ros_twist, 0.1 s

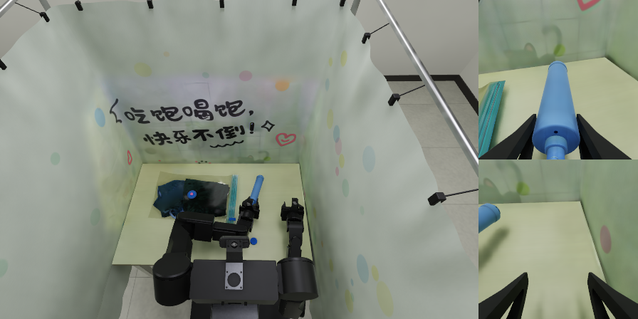R 413 -265 123, 89 -5 -45, -5 -100 0, 60. L 447 -75 107, 94 -27 -22, -27 -96 1, 40. Camera -154 -36 1358, 56 2 -83, 1 -100 -2

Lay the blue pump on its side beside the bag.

right_twist: {linear: {x: 0.000, y: 0.000, z: 0.000}, angular: {x: 0.00, y: 0.00, z: 0.00}}
right_gripper: {position: 0.060}
left_twist: {linear: {x: -0.050, y: -0.038, z: -0.115}, angular: {x: 0.02, y: -0.06, z: -0.04}}
left_gripper: {position: 0.000}
